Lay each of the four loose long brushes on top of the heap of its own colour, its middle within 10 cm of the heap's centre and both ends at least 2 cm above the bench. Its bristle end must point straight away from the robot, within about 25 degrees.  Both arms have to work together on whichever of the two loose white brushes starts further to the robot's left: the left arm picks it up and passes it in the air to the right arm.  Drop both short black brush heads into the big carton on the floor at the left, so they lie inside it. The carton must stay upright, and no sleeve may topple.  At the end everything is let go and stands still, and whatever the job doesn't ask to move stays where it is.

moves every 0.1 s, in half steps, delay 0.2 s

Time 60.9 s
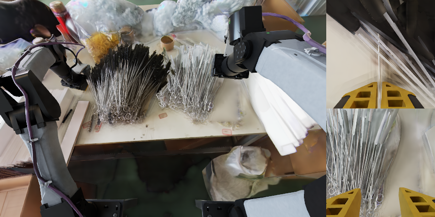C560 R548597344508581558599501485039 L397643359504599511598498479001

L475372448511472504500
L487370468515476505500
L501378477515478503500
L504414481511484502500
L503444483506490501500
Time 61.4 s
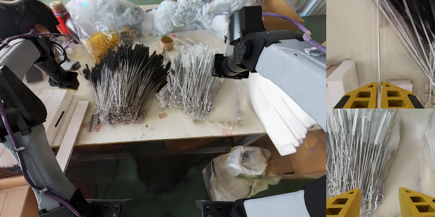C560 R548597344508581558599501485039 L395626351501599512600500493001

L497462486504494501500
L497466486
L496466489
L496466489506498501500
L496468493507498503500
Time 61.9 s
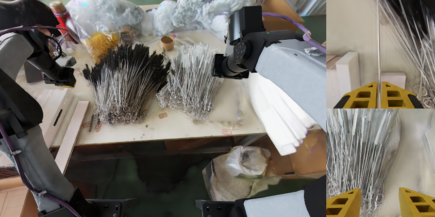C560 R548597344508581558599501485039 L396624350501599512600499497001

L497472497507500503500
L496484501
hold
L496508501
L497508503
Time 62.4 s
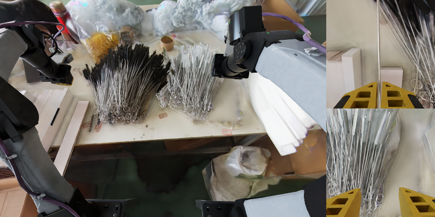C560 R548597344508581558599501485039 L396618349500599515600501497001

L497506503
L497506503
L497506503
L497504503
L497504503
L497504503
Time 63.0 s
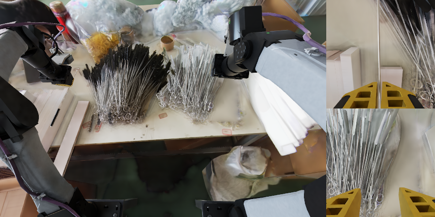C560 R548597344508581558599501485039 L396619348500599515600500497001

L497504503
L497504503
L498504502
L498504502
L500504502
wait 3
L513504493496486493500
L525502484493470485500
L536502478491458479500
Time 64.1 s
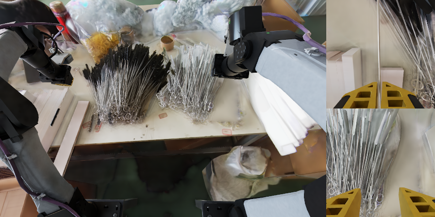C560 R548597344508581558599501485039 L396619349500599515600501497001

L547502471488452474500
L557496469488450472500
L563486470490450472500
L565480468489448470500
L569472467489448470500
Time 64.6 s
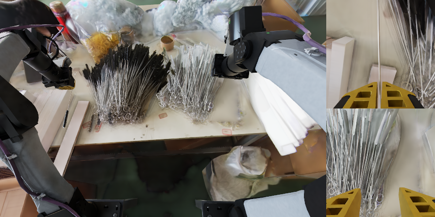C560 R548597344508581558599501485039 L399623346505599511597493525001

L571462468490448472500
L573460468490450472500
L575462468488450472500
L574466466486450472500
L574468466482448473500
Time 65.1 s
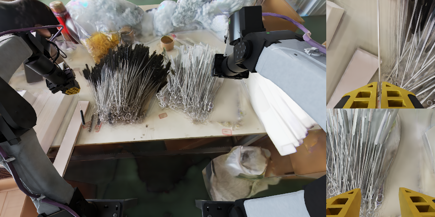C560 R548597344508581558599501485039 L406623341514599507582484554001

L574468464482448471500
R471500490508500509500 L570466465482452473500
R441500482516500519500 L568466465482456475500
R429498476521502522500 L561464469483462479500
R416480479531502528500 L561466469483464479500
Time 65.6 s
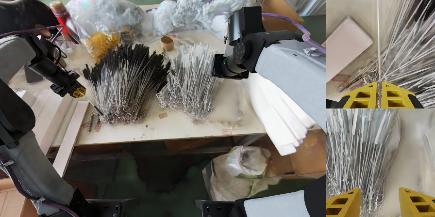C560 R546599343507582557599502485039 L413623337523597504560482578001

R414462488540506532500 L562466466481464478500
R423462492540506532500 L558468467483468479500
R418464491538506535500 L560466467481466479500
R418464491539508537500 L562466464481466479500
R425464492536508533500 L558466467481468479500
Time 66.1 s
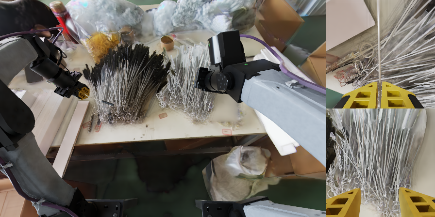C560 R531601336496575566598517486039 L419622335530595502541485590001

R420462491538508535500 L560466465479468480500
R423458492541510536500 L560466465479466480500
R433460494538510533500 L559468463479470480500
R433456494540512534500 L559466463477468480500
R431452494541512538500 L560464465477466480500
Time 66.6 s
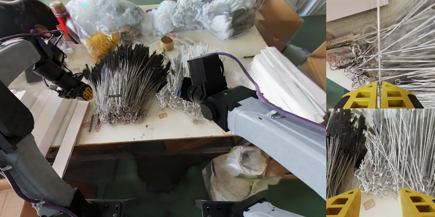C560 R513603330482564575593536491039 L424622332536593500522492597001

R437452491539512537500 L558466463477468480500
R435450491539512539500 L559466463475468481500
R433446492541512540500 L559466463473466481500
R439452491537512539500 L558466463475470481500
R435460491535512540500 L559466461473468481500
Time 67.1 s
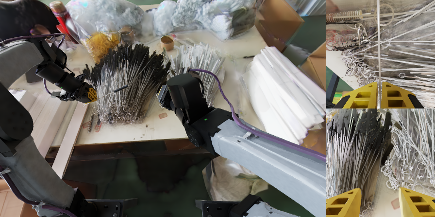C560 R499602325473548583585552498039 L429621330541591499503500600001

R433468492533512540500 L561464458471468480500
R439474491530510536500 L557464459473470481500
R435472491531510538500 L559464459471468482500
R434466498534510542500 L559466459470468482500
R436466499531508540500 L557466461471470482500
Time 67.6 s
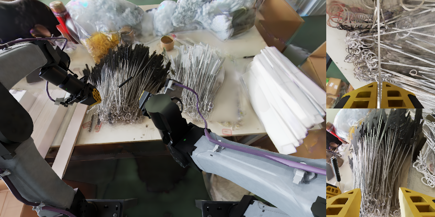C560 R484601321465531589575566506039 L434621327547588496485512598001

R435466512523508532500 L557466461471470482500
R434456524520510526500 L557466459470470482500
R425452532517510521500 L555464460471470482500
R446456524514508517500 L548464465476478485500
R463470526509508512500 L541466471483486487500
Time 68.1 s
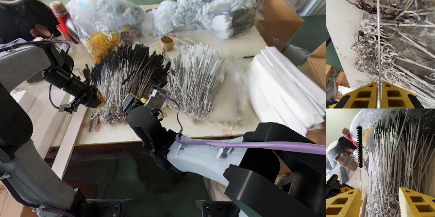C560 R469601323463518591567573513039 L439621324552585494469525592001

R476482532506508511500 L533466474487492488500
R473486538506508509500 L531468475489496488500
R479490537504506507500 L531468475492498490500
R484490530503506505500 L529468475492498490500
R492490522503506505500 L526472476492498491500
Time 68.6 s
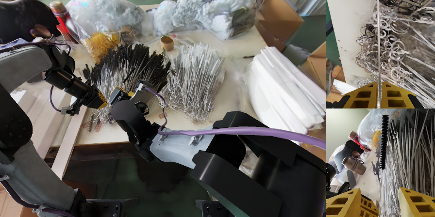C560 R461600327462515592564575514039 L441620324554584494464529589001

R497494523503506503500 L518480478490498494500
R501500524500506502500 L509492484491500496500
R500500529500506502500 L504500489493500497500
R500500529 L501504496
R498500527 L500504500
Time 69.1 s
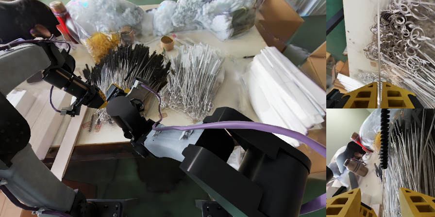C560 R458599330463513592563576515039 L444616321557582492465534587001

R499504523 L498506502
R501502516 L498504502
R503502512 L498506502
R502500510 L498504502
R502500510 L498504502
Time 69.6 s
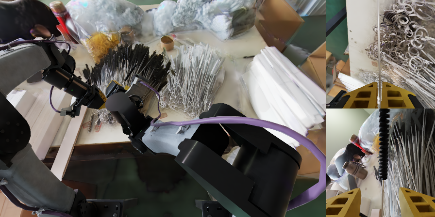C560 R458599332464513592563576514039 L444616321557581491465534587001

R502500510 L498504502
R502500510 L498504502
R501502506 L498504502
R501500504 L498504502
L498504502
L498504502
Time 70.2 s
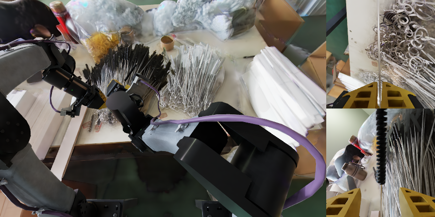C560 R458599334465513593563576513039 L444616321557581491465534587001

L498504502
L498504502
hold
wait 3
R500500500500500502461
R500500500500500502461
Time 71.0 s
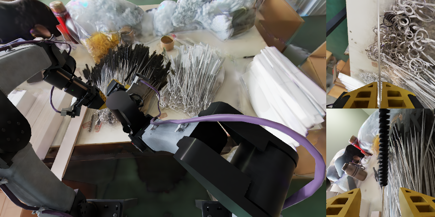C560 R458599334465513593563576513039 L444616321558581491465535587001

R500500500500500500482
R500496498
R500496498
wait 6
L500500500502500502519
L500500500502500502519
L500500500502500500514
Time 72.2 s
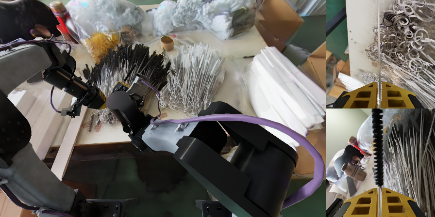C560 R458599334466513593563576513001 L444616321558581491465535587005

hold
hold
hold
L482474502
L466450503
L468448503
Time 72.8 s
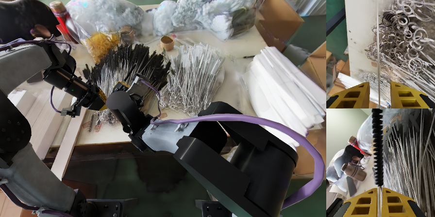C560 R458599334466513593563576513001 L444615322557582492465533588019

R503500524489492494500 L469474490503512503539
R507502550475484489500 L478508474503526505539
R510502574464478483500 L482520471510538510521
R511498579457472483500 L478526474517542511500
R506508568453466481500 L478528474519546512500
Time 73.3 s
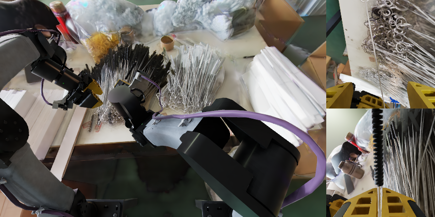C560 R460599341462521590566575510001 L440610324555584495472523593057

R502526557449460480500 L476524483524548515500
R501546551446458477500 L473520489530550516500
R501568551443456473500 L474516491532550516500
R502590547441452472500 L474514491532552518500
R505594544439450474500 L472508496532552518500
